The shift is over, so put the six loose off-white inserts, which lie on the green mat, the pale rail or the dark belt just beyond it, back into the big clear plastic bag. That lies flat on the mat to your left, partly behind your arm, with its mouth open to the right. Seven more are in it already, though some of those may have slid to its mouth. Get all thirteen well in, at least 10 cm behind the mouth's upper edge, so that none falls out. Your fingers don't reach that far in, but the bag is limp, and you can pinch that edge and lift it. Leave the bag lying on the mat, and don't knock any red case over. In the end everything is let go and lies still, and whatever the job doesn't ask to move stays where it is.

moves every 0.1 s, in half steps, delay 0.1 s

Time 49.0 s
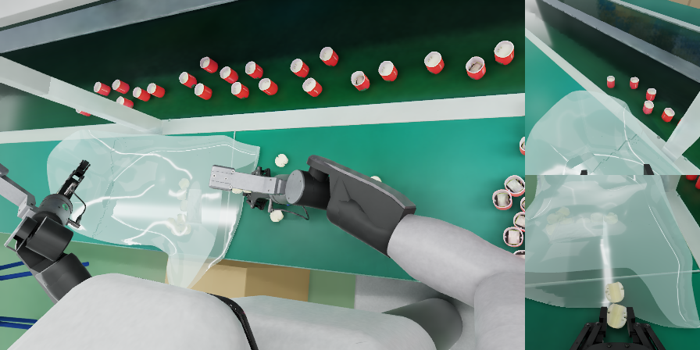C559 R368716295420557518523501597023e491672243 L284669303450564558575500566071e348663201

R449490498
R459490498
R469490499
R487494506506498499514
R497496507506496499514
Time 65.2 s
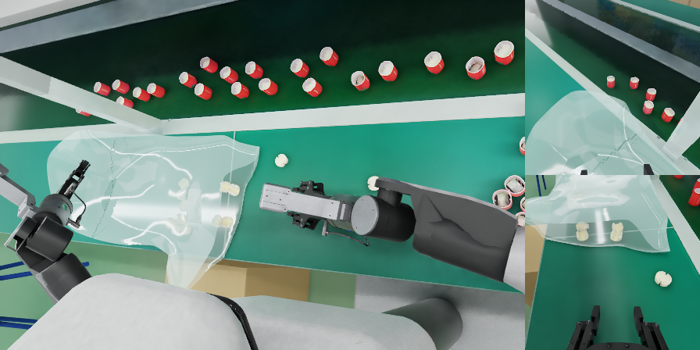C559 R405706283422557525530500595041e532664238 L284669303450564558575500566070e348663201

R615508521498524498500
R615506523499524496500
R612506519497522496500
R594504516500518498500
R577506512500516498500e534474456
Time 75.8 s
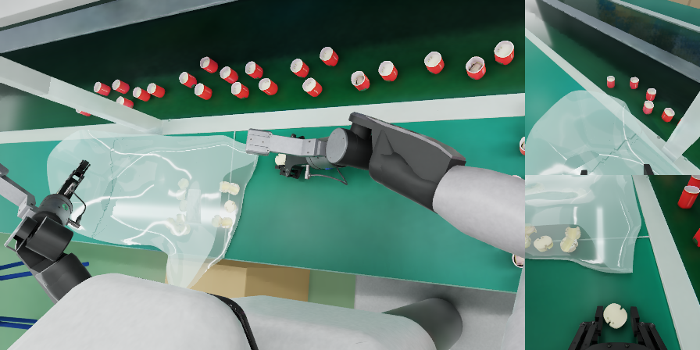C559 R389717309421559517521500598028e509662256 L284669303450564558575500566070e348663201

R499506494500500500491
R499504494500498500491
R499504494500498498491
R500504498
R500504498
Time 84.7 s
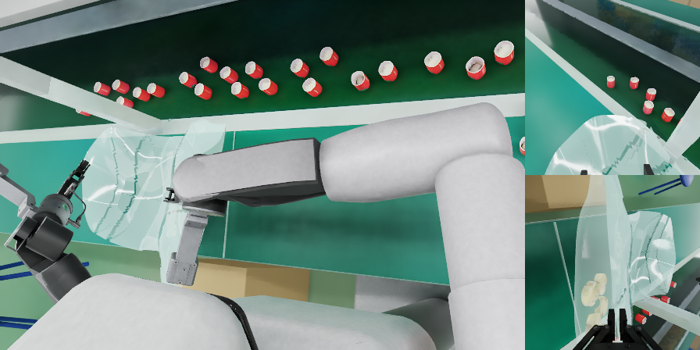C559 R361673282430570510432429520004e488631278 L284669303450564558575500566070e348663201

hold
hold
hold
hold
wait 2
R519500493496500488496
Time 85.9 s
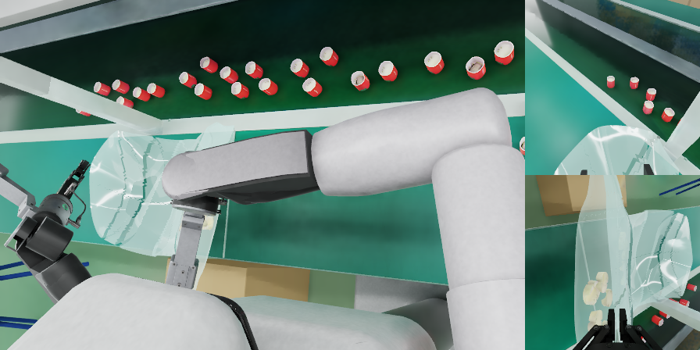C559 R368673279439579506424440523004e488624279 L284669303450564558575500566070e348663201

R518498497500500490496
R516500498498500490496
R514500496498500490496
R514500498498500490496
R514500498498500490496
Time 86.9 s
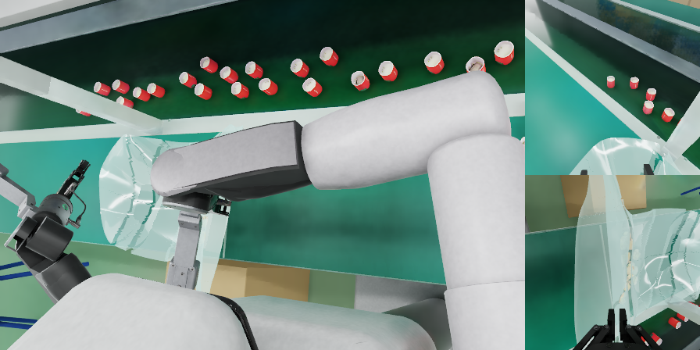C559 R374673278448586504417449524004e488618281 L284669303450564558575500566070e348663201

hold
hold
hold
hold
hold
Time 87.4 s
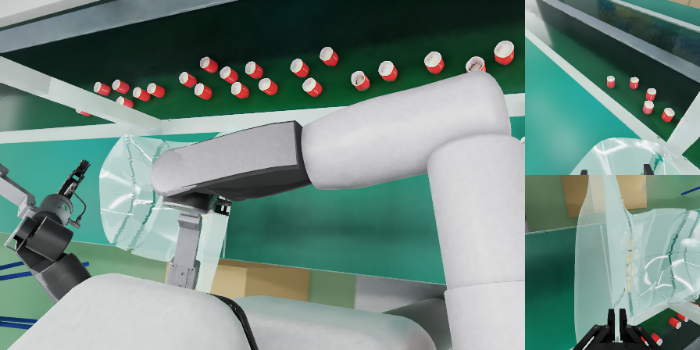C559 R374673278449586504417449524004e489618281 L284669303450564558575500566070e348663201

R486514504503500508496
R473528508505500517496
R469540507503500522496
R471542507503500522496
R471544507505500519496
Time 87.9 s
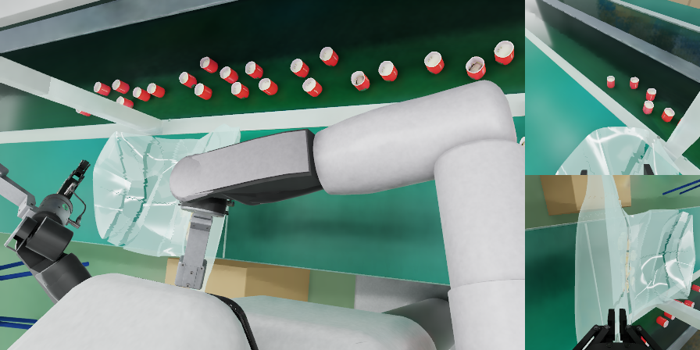C559 R368678280438578507425438522004e489624280 L284669303450564558575500566070e348663201

R471544509505500519496
R471546507505500521496
R473548506503502522496e505564477
R475550506503500520496e504566473
R476552504503500522496
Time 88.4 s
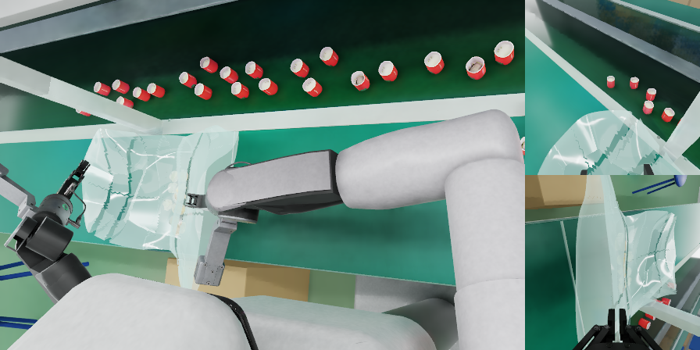C559 R359687282424563512439423517004e490636276 L284669303450564558575500566070e348663201

R481554505503502522496
R486558502503502522496
R490558502506500523496
R494560501506500523496
R496560501503502520496e499560456
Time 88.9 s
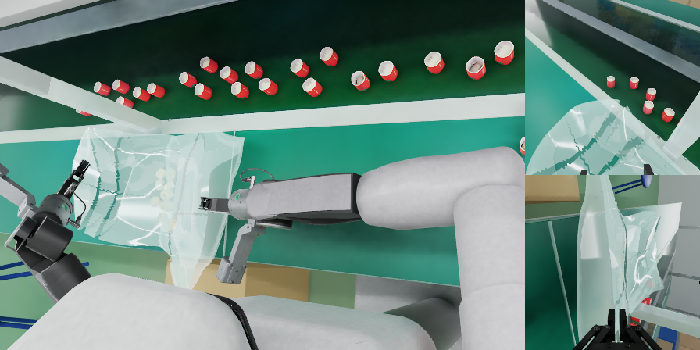C559 R353700284410541515460409511004e490649268 L284669303450564558575500566070e348663201

R498556498503502518497e495556454
R500544498500502516497
R502538498502500510497
R499520496
R499510496
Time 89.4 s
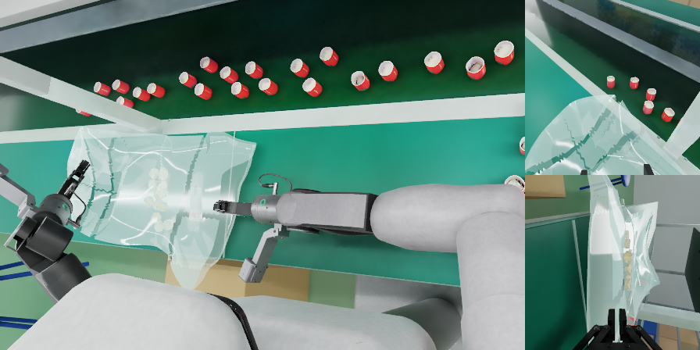C559 R353708284406530517471405508004e489658261 L284669303450564558575500566070e348663201

R499502496e501508492
hold
hold
hold
hold
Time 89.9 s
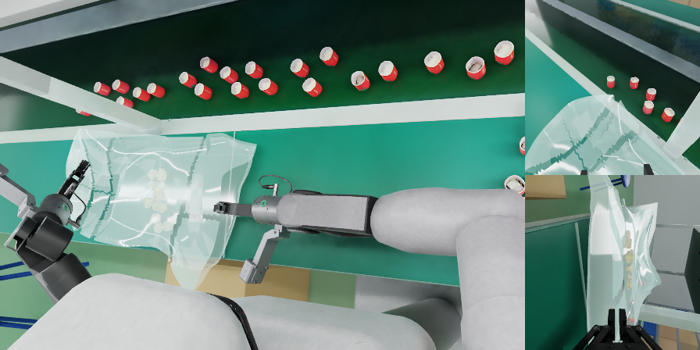C559 R353709284406530516471405508004e489659260 L284669303450564558575500566070e348663201

R500502500498500500523
R500502500498500500523
R500500502500500500517
hold
hold
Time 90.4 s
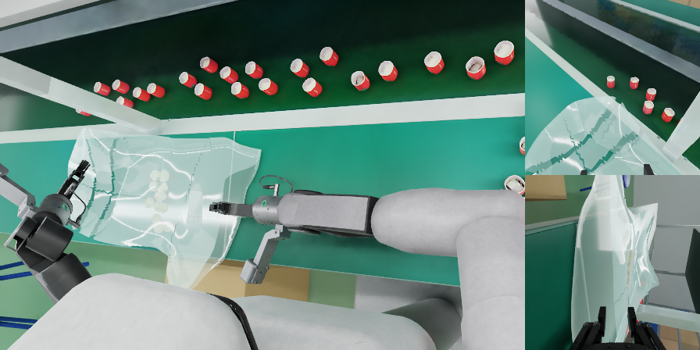C559 R353709283406530516471405509025e490659260 L284669303450564558575500566070e348663201

hold
hold
R527496494
R554494485
R570480483500502498534
R572464479499500496534
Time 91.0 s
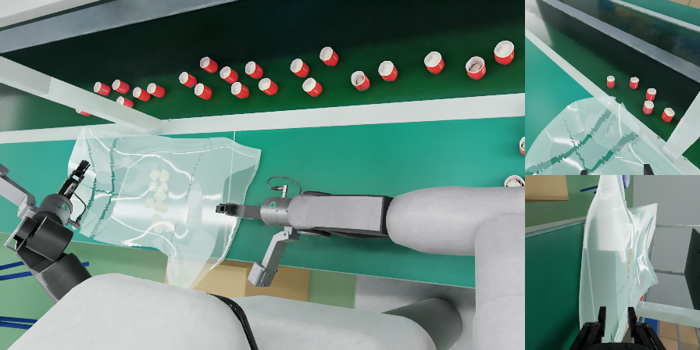C559 R360708282406531516471405509031e496659260 L284669303450564558575500566070e348663201

R554456484499498496523
R537460492499500496506e548494499
R516474498e525502494
R504490497
hold
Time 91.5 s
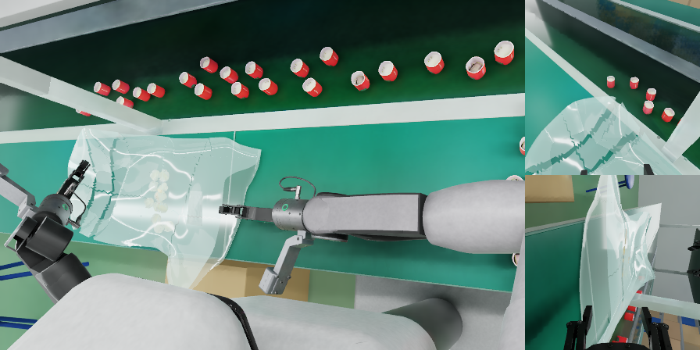C559 R370701279407534516467406509060e509657261 L284669303450564558575500566070e348663201

hold
hold
hold
hold
hold
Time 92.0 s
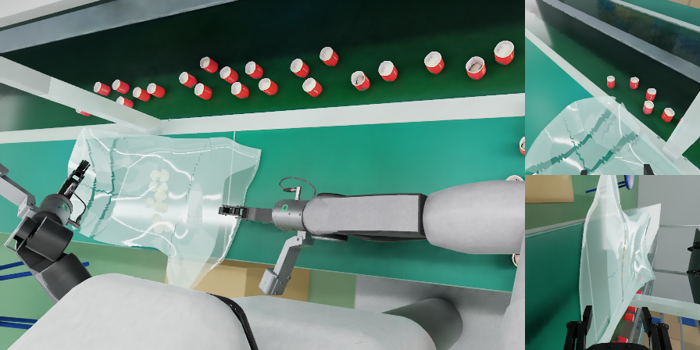C559 R370700279407533516468406509060e509657261 L284669303450564558575500566070e348663201

hold
hold
hold
hold
hold
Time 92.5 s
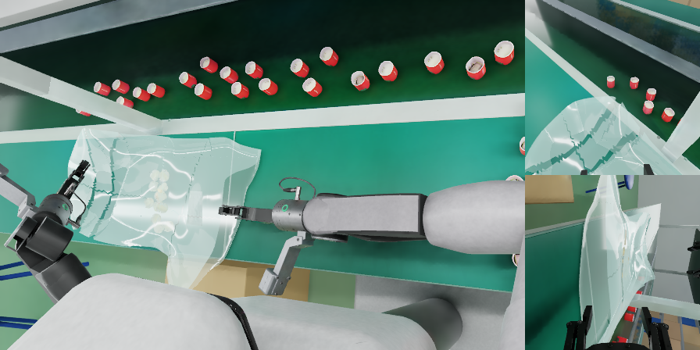C559 R370700279407533516468406509060e509657261 L284669303450564558575500566070e348663201

hold
hold
hold
hold
hold
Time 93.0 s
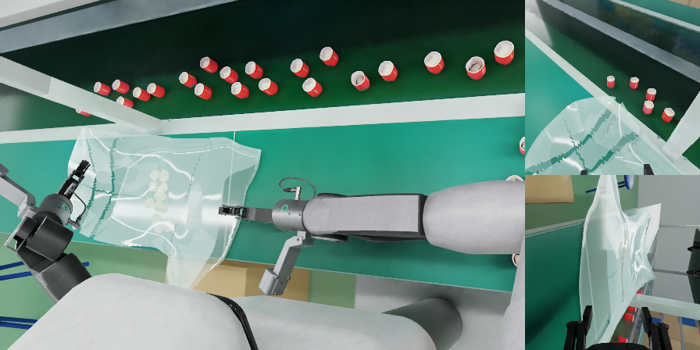C559 R370700279407533516468406509060e509657261 L284669303450564558575500566070e348663201

done
